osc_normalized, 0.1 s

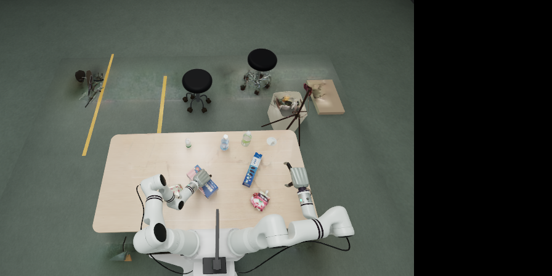R 333 -426 277, 37 52 -77, 90 1 44, 103, tips -28 72 135, -31 167 131, -37 89 85, -45 91 64, -61 91 54. L 370 50 72, 6 12 -99, 66 -75 -5, 89, tips -6 83 131, 5 162 135, 16 87 86, 30 90 69, 48 90 62. Camera -90 31 1440, 50 -2 -87, -2 -100 0

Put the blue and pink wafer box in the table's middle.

[0.000, 0.000, 0.000, 0.000, 0.000, 0.000, -1.00, 0.000, 0.000, 0.000, 0.000, 0.000, 0.000, 0.000, 0.000, 0.000, 0.000, 0.000, 0.000, 0.000, 0.000, 0.000, 0.014, -0.039, -0.036, -0.006, -0.002, -0.085, -0.42, 0.000, 0.000, 0.000, 0.000, 0.000, 0.000, 0.000, 0.000, 0.000, 0.000, 0.000, 0.000, 0.000, 0.000, 0.000]
